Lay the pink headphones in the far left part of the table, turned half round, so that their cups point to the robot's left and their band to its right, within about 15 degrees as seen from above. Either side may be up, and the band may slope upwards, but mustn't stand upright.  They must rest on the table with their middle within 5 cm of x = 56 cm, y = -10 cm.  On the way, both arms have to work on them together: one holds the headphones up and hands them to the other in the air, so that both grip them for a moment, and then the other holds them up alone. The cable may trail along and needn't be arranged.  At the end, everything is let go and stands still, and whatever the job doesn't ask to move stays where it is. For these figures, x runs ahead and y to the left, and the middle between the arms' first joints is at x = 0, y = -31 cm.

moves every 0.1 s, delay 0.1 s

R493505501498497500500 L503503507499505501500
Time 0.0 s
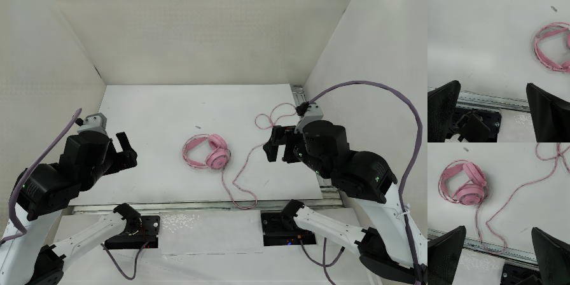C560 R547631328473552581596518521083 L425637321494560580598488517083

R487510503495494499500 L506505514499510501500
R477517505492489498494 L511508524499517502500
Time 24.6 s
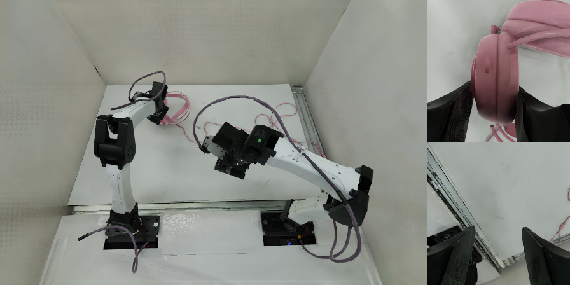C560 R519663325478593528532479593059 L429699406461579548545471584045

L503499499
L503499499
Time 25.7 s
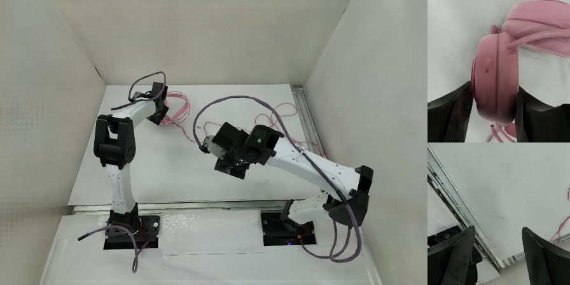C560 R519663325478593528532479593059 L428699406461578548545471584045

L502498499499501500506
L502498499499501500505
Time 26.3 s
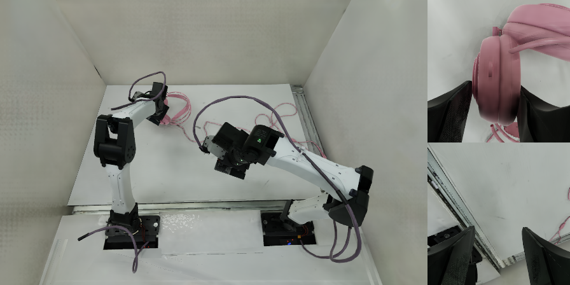C560 R519663325478593528532479593059 L429699406461578549545470584051

L501499498
L501499498
hold
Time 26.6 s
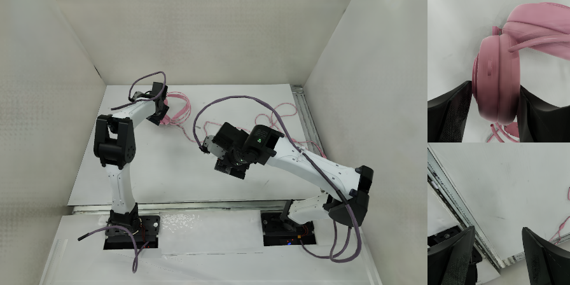C560 R519663325478593528532479593059 L428699406461578548545471584051

L500500499500500499526
L500500499500500499526
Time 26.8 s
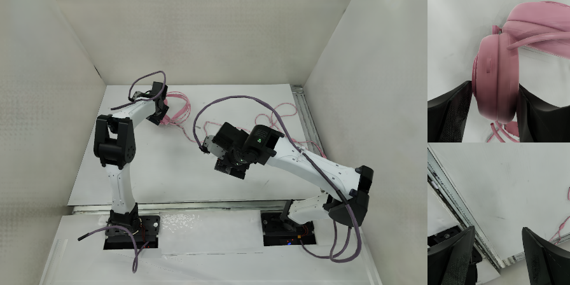C560 R519663325478593528532479593059 L428698406461578548545471584056

L500500500500500499520
L502501499
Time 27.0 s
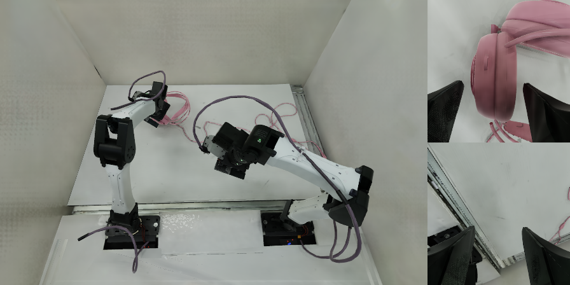C560 R519663325478593528532479593059 L428698406461578548545471584076

L502502499
L501502499
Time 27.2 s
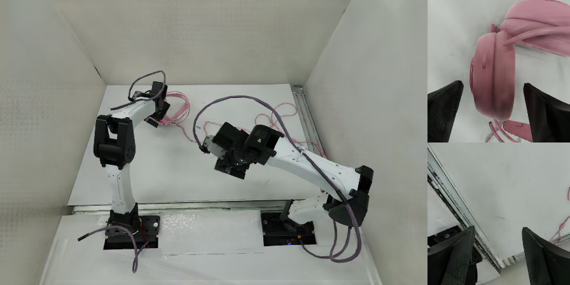C560 R519663325478593528532479593059 L429698406461578548545471584076

L500502499
L504494495
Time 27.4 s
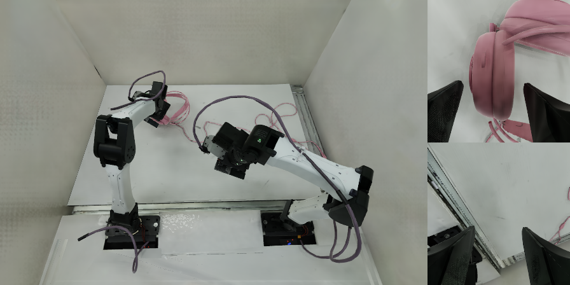C560 R519663325478593528532479593059 L429698406461579548546471584076

L508485490
L513470481
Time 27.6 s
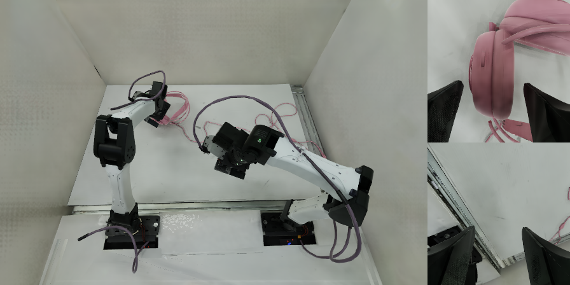C560 R519663325478593528532479593059 L429698406461579548546471584076

L516458475
L516450473
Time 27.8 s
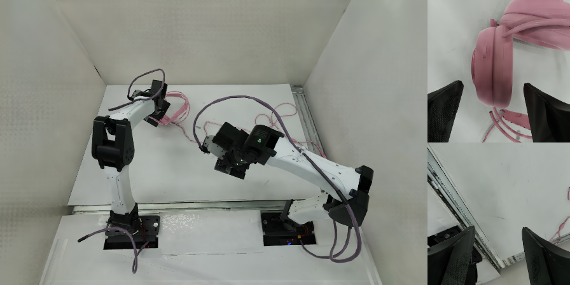C560 R519663325478593528532479593059 L431691403463579549547470583076

L512446474
L504452478499496502500
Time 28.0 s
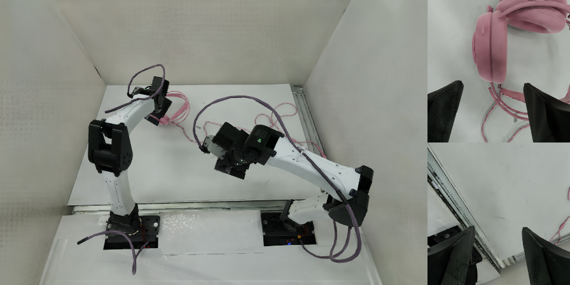C560 R519663325478593528532479593059 L434684400464578551547469582076

L497461480497496502500
L494480484496496503500
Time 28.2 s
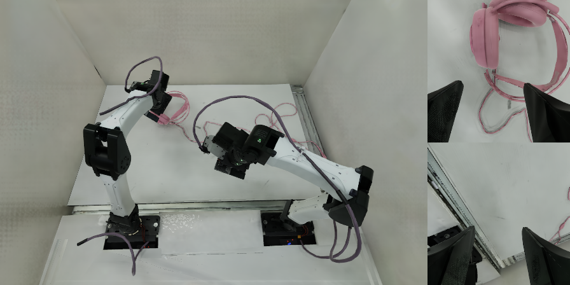C560 R519663325478593528532479593059 L436673398465578552547466582076

L494494488496496503500
L495504492496497503500
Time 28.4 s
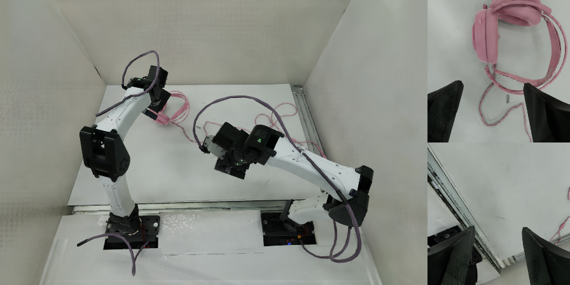C560 R519663325478593528532479593059 L436670396464578551546467582076

L495506495497497503500
L496504498498497503500
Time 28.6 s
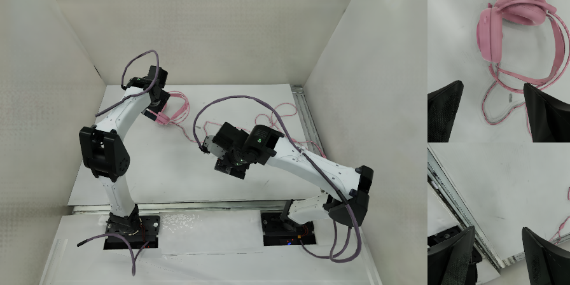C560 R519663325478593528532479593059 L435671395464579550546469583076

L497504499499497503500
L497503500499498502500
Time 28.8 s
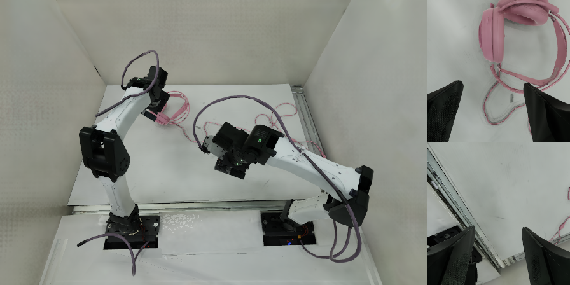C560 R519663325478593528532479593059 L435671395463579549546470583076

L499504501
L499504502
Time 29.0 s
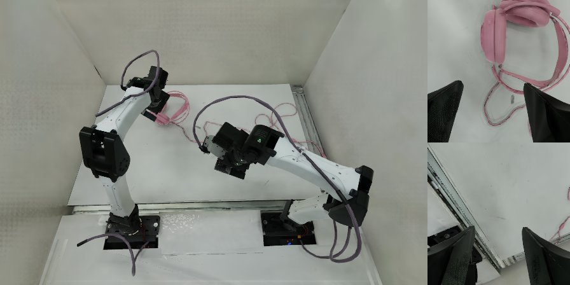C560 R519663325478593528532479593059 L435671394462579549545470584076

L500504502
L500504502
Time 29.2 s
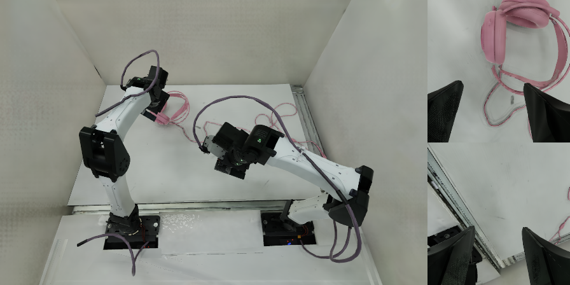C560 R519663325478593528532479593059 L434670395461578549545470584076

L500505501
L500506500
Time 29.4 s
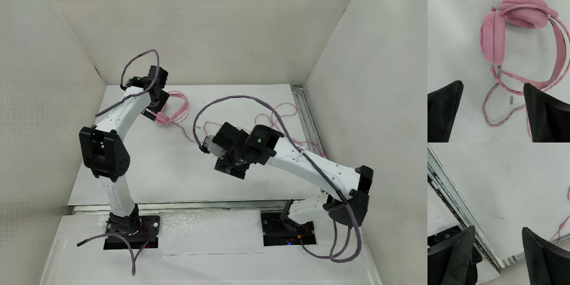C560 R519663325478593528532479593059 L434670395461578549545470584076

L500505500
L500503500
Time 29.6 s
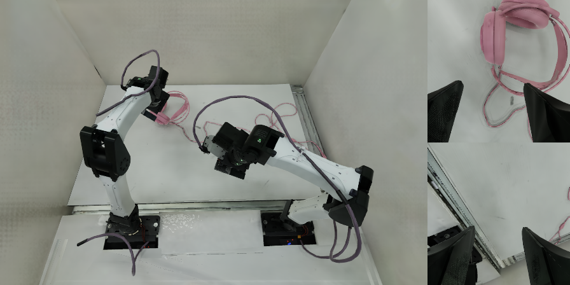C560 R519663325478593528532479593059 L434671395461578549545470584076

L500502500
hold
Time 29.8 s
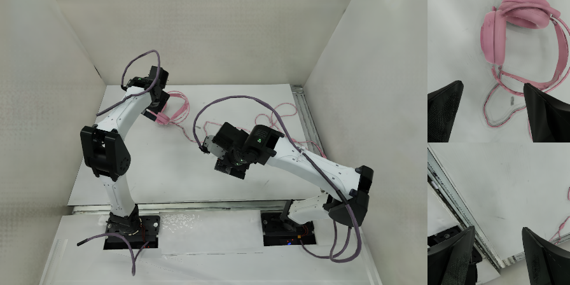C560 R519663325478593528532479593059 L434671395461578548545470584076

hold
hold
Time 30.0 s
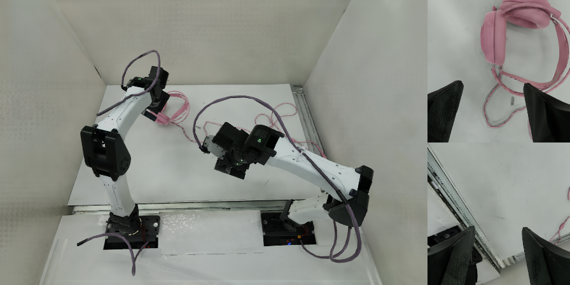C560 R519663325478593528532479593059 L434671395461578548545471584076

hold
hold
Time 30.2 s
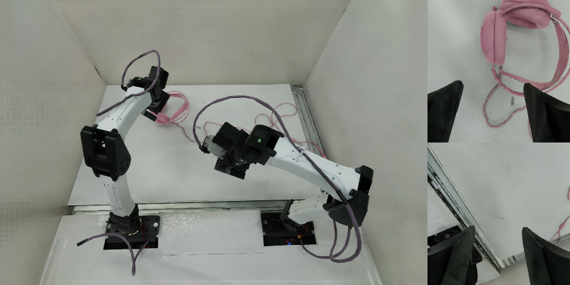C560 R519663325478593528532479593059 L434671395461578548545471584076

hold
hold
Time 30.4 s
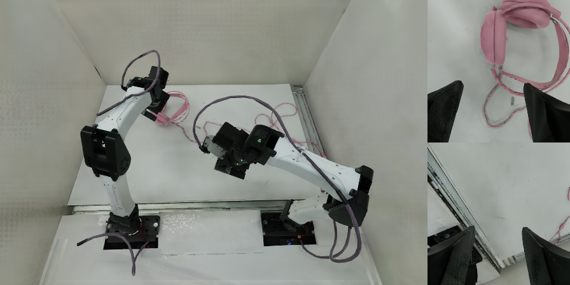C560 R519663325478593528532479593059 L434671395461578548545471584076

hold
hold
